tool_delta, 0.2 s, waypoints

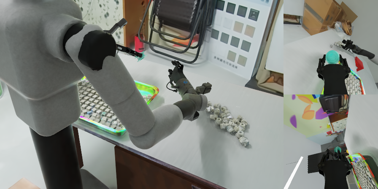R 133 613 1117, -22 -2 97, -28 96 -5, 35. L -8 620 1240, 94 27 -23, -6 -54 -84, 57. Camera 777, 0 56 83, 100 0 0

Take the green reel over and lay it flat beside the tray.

R502502495499500496499 L495478479507492506489
